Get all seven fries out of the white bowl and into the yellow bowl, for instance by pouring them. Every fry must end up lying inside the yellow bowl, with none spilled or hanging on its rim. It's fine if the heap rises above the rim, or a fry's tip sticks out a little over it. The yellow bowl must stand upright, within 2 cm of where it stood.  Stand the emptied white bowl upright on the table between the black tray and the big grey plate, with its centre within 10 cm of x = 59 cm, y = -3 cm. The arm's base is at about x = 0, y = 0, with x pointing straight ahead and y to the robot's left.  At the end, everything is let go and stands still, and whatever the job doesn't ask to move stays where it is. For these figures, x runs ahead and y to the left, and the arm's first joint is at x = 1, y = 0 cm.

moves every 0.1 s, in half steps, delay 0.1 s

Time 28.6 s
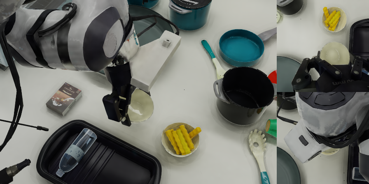C554 R499697378524596484451498413083e438553318

R527532529481494457490
R526528531488494469490
R527522529493494481490
R528514527494494486490
R524510526497494489490
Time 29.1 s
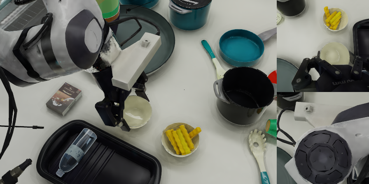C554 R500703379540589477451499413083e427562326

R517512526497494491490
R514510525498494491490
R513510527498494493490
R510508528498494493490
R510508528500494494514
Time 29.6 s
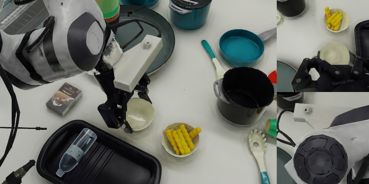C554 R501705378541588476451499413083e427564327

R510508528500494494505
R509506528500494494505
R509506528500494494500
R509504528500494494500
R509504528500496494500
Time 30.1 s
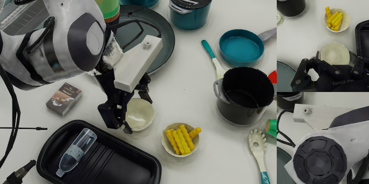C554 R502705379541588476451499413088e426565327

R508504523500496494500
R506504516
R502504507
hold
hold
